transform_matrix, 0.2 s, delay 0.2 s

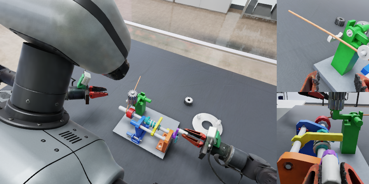R 337 -215 131, 2 100 -1, 100 -2 2, 14. L 340 173 146, 69 -69 -24, -64 -73 23, 28. Camera 4 -197 696, 57 33 -76, 50 -87 0
right matrix: -0.017 1.000 0.024 0.337 0.011 -0.024 1.000 -0.215 1.000 0.017 -0.010 0.131; gripper: 0.014
left matrix: 0.333 -0.644 0.688 0.340 0.007 -0.728 -0.685 0.173 0.943 0.233 -0.238 0.146; gripper: 0.028

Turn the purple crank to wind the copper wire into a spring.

right matrix: 0.000 1.000 0.007 0.303 0.001 -0.007 1.000 -0.217 1.000 0.000 -0.001 0.120; gripper: 0.000
left matrix: 0.333 -0.644 0.689 0.340 0.007 -0.729 -0.685 0.174 0.943 0.233 -0.239 0.146
